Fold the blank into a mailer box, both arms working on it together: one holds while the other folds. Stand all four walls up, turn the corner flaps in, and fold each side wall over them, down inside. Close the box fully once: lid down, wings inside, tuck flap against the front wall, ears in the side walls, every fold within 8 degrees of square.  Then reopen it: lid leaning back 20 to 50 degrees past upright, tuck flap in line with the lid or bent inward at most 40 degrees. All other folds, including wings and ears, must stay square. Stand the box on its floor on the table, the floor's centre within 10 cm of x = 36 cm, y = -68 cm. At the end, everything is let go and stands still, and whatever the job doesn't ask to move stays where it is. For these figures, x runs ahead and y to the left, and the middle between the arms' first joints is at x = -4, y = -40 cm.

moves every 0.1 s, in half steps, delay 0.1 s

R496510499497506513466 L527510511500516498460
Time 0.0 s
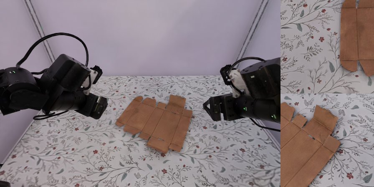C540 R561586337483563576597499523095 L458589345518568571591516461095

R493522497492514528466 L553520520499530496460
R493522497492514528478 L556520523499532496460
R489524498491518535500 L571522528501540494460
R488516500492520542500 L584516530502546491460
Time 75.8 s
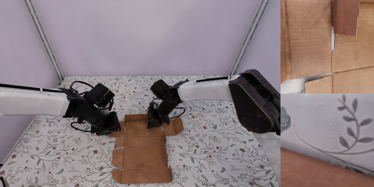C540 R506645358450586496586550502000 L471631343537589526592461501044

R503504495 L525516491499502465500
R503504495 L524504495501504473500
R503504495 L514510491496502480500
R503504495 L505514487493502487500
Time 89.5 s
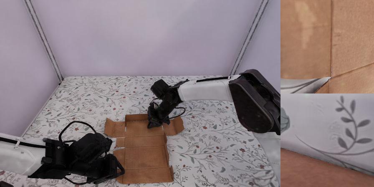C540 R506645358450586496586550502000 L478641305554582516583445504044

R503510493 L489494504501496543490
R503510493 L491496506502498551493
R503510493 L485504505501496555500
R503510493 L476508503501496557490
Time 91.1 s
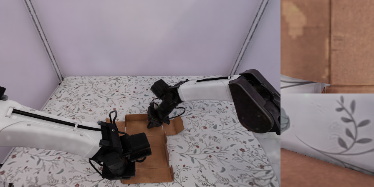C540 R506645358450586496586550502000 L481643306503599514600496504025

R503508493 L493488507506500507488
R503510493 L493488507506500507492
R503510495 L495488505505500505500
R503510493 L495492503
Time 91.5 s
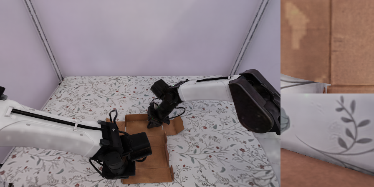C540 R506645358450586496586550502000 L481642306502599515600497504013

R503510493 L494498501
R503508493 L496498501500500502488
R503510495 L500498500500500500488
R503510493
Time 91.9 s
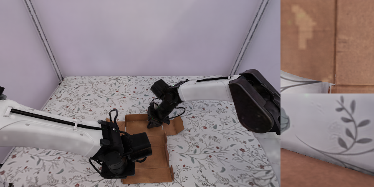C540 R506645358450586496586550502000 L480642307500599517600500504003

R503510495
R503508495
R503508495
R503508495
R503510495
R503510495
R503510495
R503508495
R503510495
R503508495
R503510495
R503510495 L497488496484502501500
R503510495 L495476495467502501500
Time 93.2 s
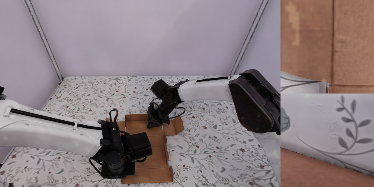C540 R506645358450586496586550502000 L480641307500599517600500504000

R503510495 L495466497455504501500
R503510495 L495464497449504500500
R503510495 L495480497463504499500
R503510495 L500492500479502498500
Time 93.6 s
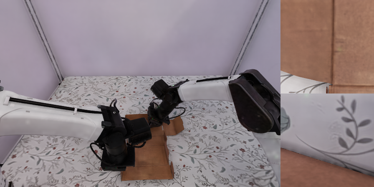C540 R506645358450586496586550502000 L480635308500600498600500504000

R503508495 L500502498490502500500
R503510495
R503508495
R503508495
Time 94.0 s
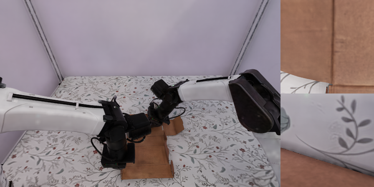C540 R506645358450586496586550502000 L480635308500600496600500504000

R503508495
R503510495
R503508495
R503508495
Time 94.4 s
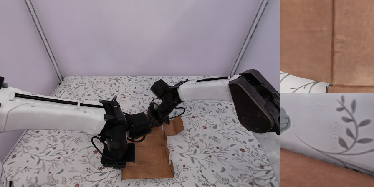C540 R506645358450586496586550502000 L480636308500600494600500504000

R503510495
R503510495
R503508495
R503508495
R503508495 L500498500
R503508495 L495498497500500500528
R503510495 L491498494498500502528
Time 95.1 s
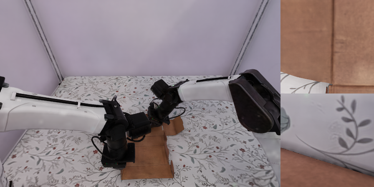C540 R506645358450586496586550502000 L481636308500600494600500503006

R503508495 L489468494499500504522
R503508495 L487438495
R503510495 L496422501504500497500
R503508495 L501422506508500488500
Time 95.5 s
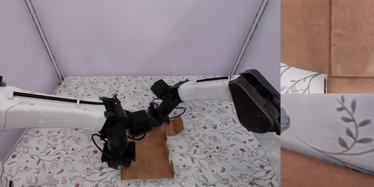C540 R506645358450586496586550502000 L482631308501600493600500503028

R503510495 L493432516513500475516
R503508495 L490438529519498461516
R503510495 L478456541521498455511
R503508495 L473474548521498455500
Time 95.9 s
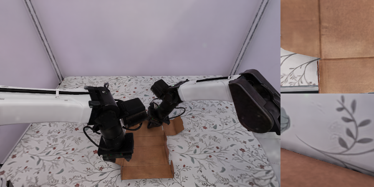C540 R506645358450586496586551502000 L480622310514599498599486504044

R503508495 L478490551521498455500
R503508495 L482496553523500452500
R503508495 L488502551524498450500
R503508495 L495500554528498447500
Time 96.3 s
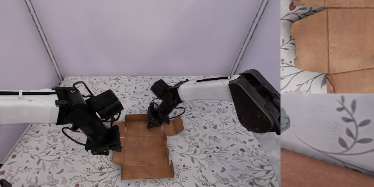C540 R506645358450586496586551502000 L473623317532594505594467506044

R503508495 L503508546528498447500
R503510495 L510520539528498449500
R503508495 L513532524525498460500
R503510495 L518536517520498469500
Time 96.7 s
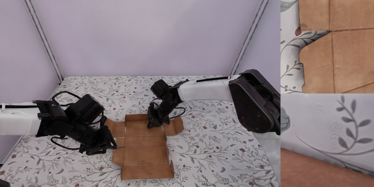C540 R506645358450586496586551502000 L470629321548586513587451506044

R503510495 L522514516518500476500
R503508495 L520514516513498483500
R503508495 L515522511508498488500
R503508495 L505536505505498495500
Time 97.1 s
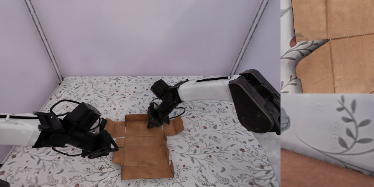C540 R506645358450586496586551502000 L472632322554582517583444502044

R503508495 L500534500
R503510495 L500526500
R503508495 L502520502503498495500
R503510495 L500522500
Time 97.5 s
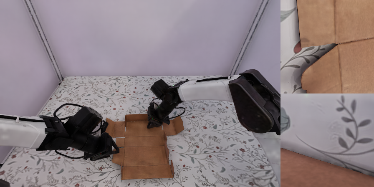C540 R506645358450586496586551502000 L472636322555582517583444502044

R503510495 L498522498
R503510495 L497522496
R503510495 L499522494500498500500
R503510495 L499524494
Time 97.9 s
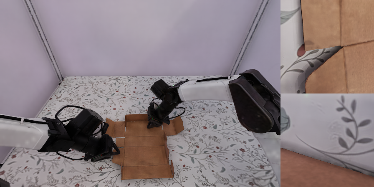C540 R506645358450586496586551502000 L472639322554582517583445503044

R503510495 L499518494
R503508495 L498510498
R503508495 L498506498
R503508495 L498506498
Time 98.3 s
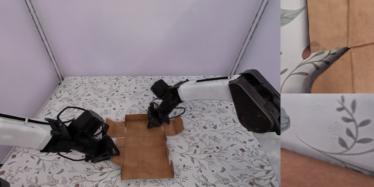C540 R506645358450586496586551502000 L472640322553583516584445503044

R503510495 L498506498
R503510495 L497508496
R503508495 L498506498
R503508495
R503508495
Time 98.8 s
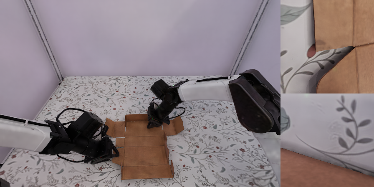C540 R506645358450586496586551502000 L471641322554583517583445503044

R503508495
R503508495
R503508495
R503508495
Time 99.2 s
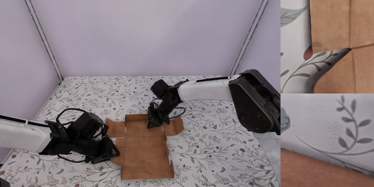C540 R506645358450586496586551502000 L472641322554582518583444503044

R503508495 L506500499
R503508495 L516500501500498500500
R503508495 L522498499
R503508495 L527496503498498500500
